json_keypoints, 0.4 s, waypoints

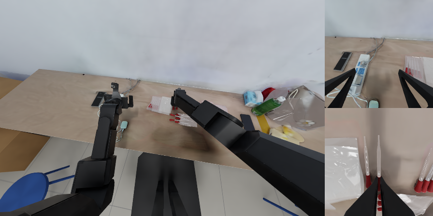R 593 -83 20, 7 -4 -100, -14 -99 3, 5. L 552 274 197, 84 9 -54, 3 -99 -13, 99. Base. Camera 219 25 643, 50 1 -87, 1 -100 -1
{"right": {"points": [585.2, -79.0, 139.3, 594.9, -71.0, 19.3, 591.4, -95.8, 20.0]}, "left": {"points": [451.7, 262.8, 261.8, 554.0, 215.2, 189.6, 550.5, 333.1, 204.9]}, "base": [0.0, 0.0, 0.000]}

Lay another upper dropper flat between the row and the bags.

{"right": {"points": [586.2, -72.4, 134.5, 595.1, -65.8, 14.5, 592.1, -87.4, 15.1]}, "left": {"points": [451.8, 262.7, 261.7, 554.1, 215.2, 189.6, 550.5, 333.1, 204.9]}}
